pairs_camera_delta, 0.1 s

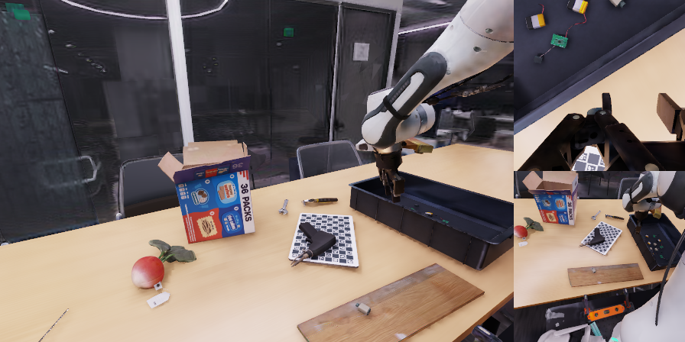R 448 82 825, 29 90 34, -6 37 -93, 50. Camera 506, -2 -95 -32

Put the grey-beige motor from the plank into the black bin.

position x=-24 y=+12 z=-36 rotation rx=+2.3 ry=+6.4 rz=+4.4
